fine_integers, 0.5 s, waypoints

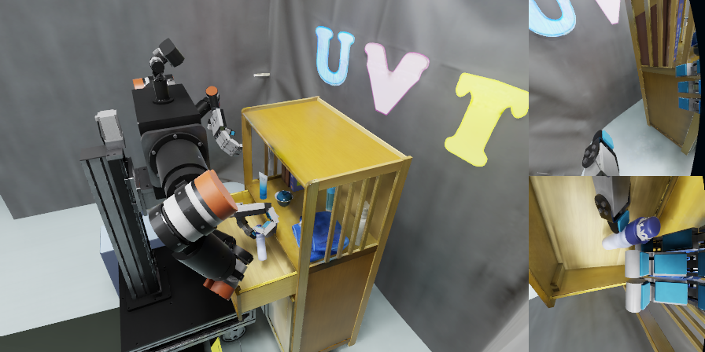R 257 -226 181, 0 -54 -84, -79 51 -33, 0, tips -98 -68 134, -94 -103 131, -48 -82 81, -24 -98 77. L 380 477 257, 93 0 -38, 0 -100 0, 144, tips -105 36 147, -157 205 127, -127 221 126, -94 234 127. Camera -69 -1056 1076, 31 76 -56, 93 -38 0
25704,-22620,18086,12306,-25070,7360,0,-9770,-6767,13444,-9372,-10298,13052,-4771,-8230,8055,-2407,-9828,7685,37986,47677,25716,-26076,108,-17496,14415,-10453,3555,14712,-15702,20473,12699,-12680,22146,12623,-9427,23389,12723

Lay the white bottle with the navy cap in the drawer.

19364,-29099,12182,9489,-19210,10485,0,-9783,-6738,13464,-9368,-10291,13047,-4785,-8261,8130,-2409,-9833,7698,37985,47676,25715,-26077,109,-17496,14449,-10454,3544,14712,-15702,20473,12699,-12680,22147,12622,-9470,23465,12679
